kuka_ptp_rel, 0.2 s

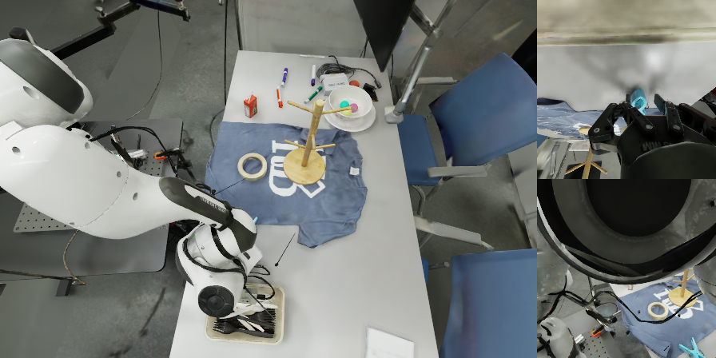R joints -50 39 12 -119 26 137 -144, 438 -241 19, 6 49 -87, -99 14 2, 58. Camera 521 -421 856, 3 45 -89, 100 -6 0

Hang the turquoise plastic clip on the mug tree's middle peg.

PTP_REL {A1 -0.06, A2 -0.03, A3 0.05, A4 -0.16, A5 0.20, A6 0.23, A7 -0.26}
GRIP(58.3)
